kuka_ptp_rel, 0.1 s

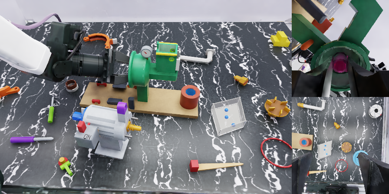R joints 6 70 93 -66 2 5, 289 -276 336, 74 3 -67, 3 -100 0, 91. L joints -17 104 43 27 51 -103, 319 45 113, 27 -90 -35, 70 -6 71, 28. Camera -104 -8 483, 67 5 -74, 6 -100 -2

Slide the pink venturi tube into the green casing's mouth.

R: PTP_REL {A1 -0.24, A2 -0.16, A3 -0.76, A4 0.69, A5 -0.03, A6 0.00}
L: PTP_REL {A1 -0.02, A2 0.05, A3 -0.06, A4 0.23, A5 0.00, A6 -0.14}
L: GRIP(0.0)
